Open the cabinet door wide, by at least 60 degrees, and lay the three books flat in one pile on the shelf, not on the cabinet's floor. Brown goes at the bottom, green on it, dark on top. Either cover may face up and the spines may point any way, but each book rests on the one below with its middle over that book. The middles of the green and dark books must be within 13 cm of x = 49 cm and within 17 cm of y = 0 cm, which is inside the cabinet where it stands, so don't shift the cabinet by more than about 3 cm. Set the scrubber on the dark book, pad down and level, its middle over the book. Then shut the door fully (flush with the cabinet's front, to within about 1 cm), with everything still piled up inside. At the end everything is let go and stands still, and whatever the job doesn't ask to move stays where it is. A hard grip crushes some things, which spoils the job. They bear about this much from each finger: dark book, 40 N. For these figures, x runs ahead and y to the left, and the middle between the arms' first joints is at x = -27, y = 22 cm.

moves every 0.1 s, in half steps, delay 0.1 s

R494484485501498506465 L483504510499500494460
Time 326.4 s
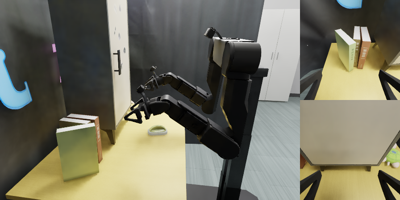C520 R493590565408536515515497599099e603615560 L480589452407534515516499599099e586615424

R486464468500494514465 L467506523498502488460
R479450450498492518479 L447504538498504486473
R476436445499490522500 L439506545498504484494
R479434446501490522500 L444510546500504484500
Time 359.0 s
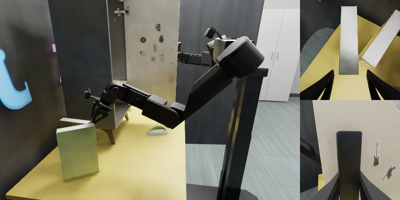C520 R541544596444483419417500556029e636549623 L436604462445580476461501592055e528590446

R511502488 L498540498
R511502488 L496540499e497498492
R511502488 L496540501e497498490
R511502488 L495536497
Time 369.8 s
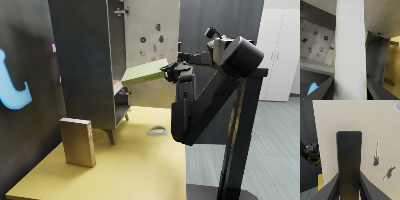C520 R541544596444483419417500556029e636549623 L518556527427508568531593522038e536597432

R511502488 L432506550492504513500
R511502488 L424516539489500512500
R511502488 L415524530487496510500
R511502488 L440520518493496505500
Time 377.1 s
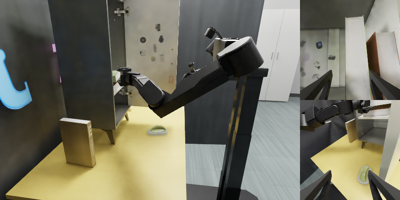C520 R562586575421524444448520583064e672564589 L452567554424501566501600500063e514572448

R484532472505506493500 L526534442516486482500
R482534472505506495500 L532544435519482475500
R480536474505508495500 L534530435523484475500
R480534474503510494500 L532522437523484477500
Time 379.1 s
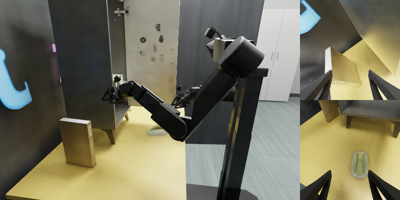C520 R543625558418551474475509596064e658597561 L444591495415549519544548576063e534596432

R475556505503508494500 L447524453519478473500
R476558505503508494500 L449526452519480473500
R475560507505508493500 L453528452516480472500
R475558505503508494500 L451528448516478472500
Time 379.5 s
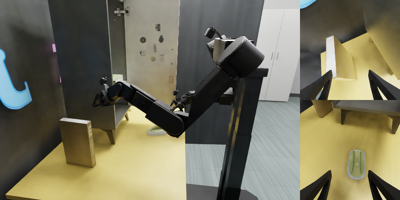C520 R537634558418554481481505598064e653602557 L433595484424563514539526588063e530592434

R485540506501506496500 L470518474510488483500
R489538506501506494500 L475520477508490485500
R487540508503506494500 L477522477510490483500
R483540506501506496500 L472518470509488481500
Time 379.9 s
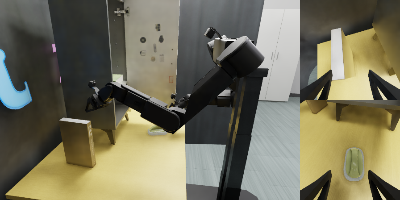C520 R535639559418555485484503599064e650604555 L428598479430570514534516593063e527589435

R489530506 L481510480507492489500
R495530505501502496500 L486512484505492491500
R493530505 L490518487507494489500
R491528505501504496500 L486512488507494489500
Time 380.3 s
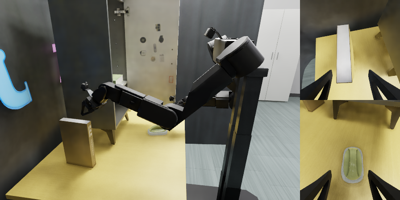C520 R533643560418556487485502599064e648605554 L424599475435574513529509595063e524586435

R493526505501504496500 L488508487505494491500
R494524501 L490510489503496492500
R494524503501502496500 L491512491503496492500
R493524505 L490510489505494491500
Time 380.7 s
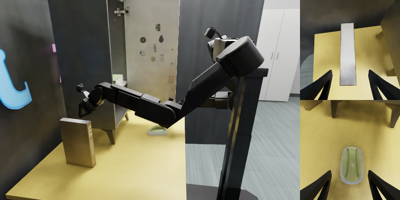C520 R532645560418556489487501599064e647606554 L422600472438577514526504596063e522584435

R494522503 L491508491505496493500
R496520503 L495506497
R498516502 L500506498
R498514502 L500506498
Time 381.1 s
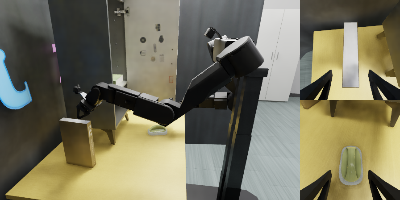C520 R531646560418557489487500599064e646607554 L420601471440579514524501597063e520582436

R498514502 L500506500
R498514502 L502506498
R498510502
R500506502
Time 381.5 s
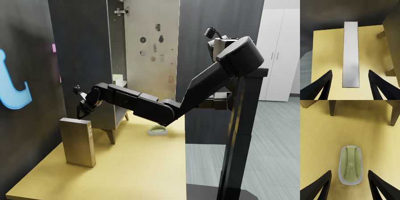C520 R531647561419557489487500599064e645607554 L420601471440579514524501597063e520582436

hold
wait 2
R492508501502502500500 L499516504
R484516500 L495530511
R479520495 L497544510
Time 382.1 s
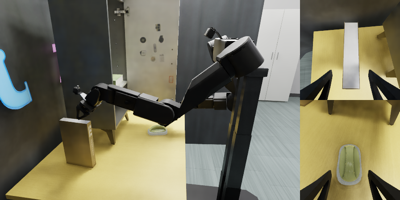C520 R530649561419558491488499599064e644607554 L420602471440578514524501597063e520582436

R481522496 L498546512
R475532497 L497544506
R469540494 L497544506
R467542492 L497538506
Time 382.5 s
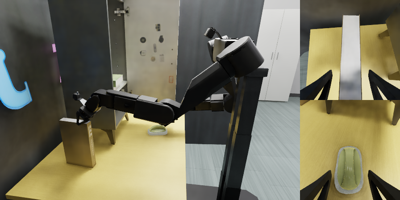C520 R525653561419557491489499599064e639610554 L418610471440579514523500597063e520582437

R473536494 L497532508
R481532496 L495522509
R490520497 L497510508
R492516497 L499502508
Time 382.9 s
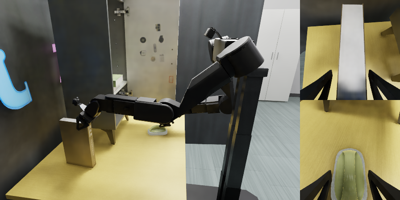C520 R519659560419558491489499599064e633612554 L418616471441579514523499597063e520582437

R492514497 L499498508
R490514497 L499496510
R489514495 L499496508
R492514497 L499496510
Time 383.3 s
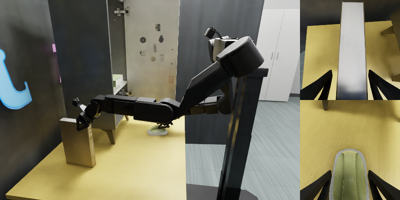C520 R517662560419558491489499599064e630612554 L418617471441579514523499597063e520581437

R492512497 L499498506
R492512497
R496508499
R500504498
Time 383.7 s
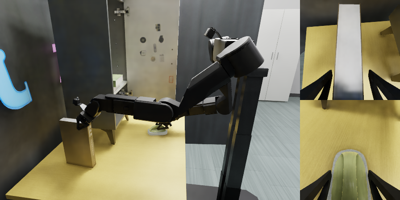C520 R516664560419558491489499599064e628613555 L417616472441579514523500597063e520581438

R502500498
hold
R500500498500500500494 L500500500498500500494
R500500500500500500494 L500498500498500500494
R502500500500500500489 L500498500500500500489
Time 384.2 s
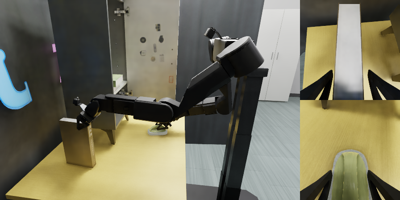C520 R516664559419558491489500599060e628613555 L417616472441579514524501597059e520581438

R500500500500500500489 L500498500500500500489
R500500500500500500489 L500498500500500500489
R500500500500500500489 L500498500500500500489
R500500500500500500489 L500498500500500500489
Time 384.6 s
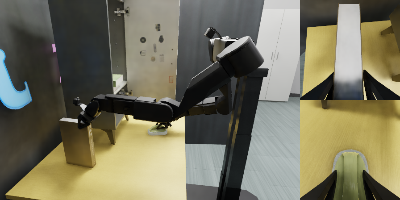C520 R516664559419558491489500599042e628613555 L417616472441579514524501597041e520581438

R502500500500500500489 L500498500500500500489
R500500500500500500489 L500498500500500500489
R500500500500500500489 L500498500500500500494
R500500500500500500489 L500498500500500502494
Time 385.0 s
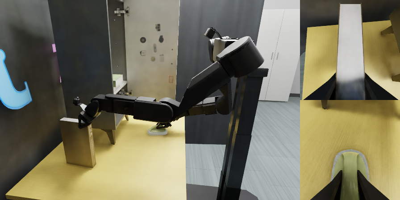C520 R516664559419558491489500599023e628613555 L417616472441579514524501597035e520581438

R500500500500500500489 L500498500500500502494
R500500500500500500490 L500502500500500500505
R500500500500500500494
R500500500500500500494
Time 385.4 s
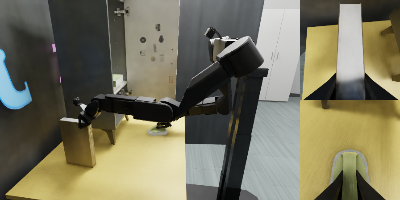C520 R515664559419558491489500599020e628613554 L417616472441579514524501597035e519581438

R500488500500500500494 L502488500
R500476500500500500504 L502478500
R498458502 L498460500
R496444503 L494448501
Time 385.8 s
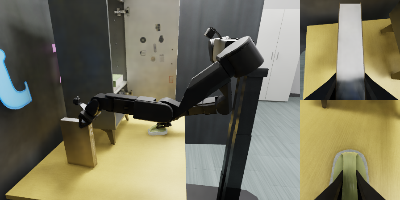C520 R516663559420559491488499599020e628613554 L419615472443581513524501597035e519581438

R497454505 L492454499503500506500
R495470505 L490466497503500508500
R498486502 L490476497
R498490502 L492478497
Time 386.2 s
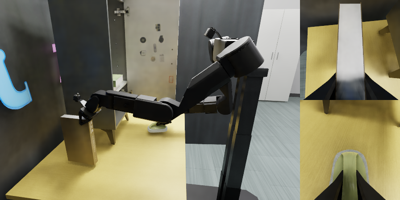C520 R515658559419558491488499599020e629613554 L419612473443581514525501597035e519581438

R498490502 L491480495
R498490502 L491480495
R500494502 L494484499
L496488499
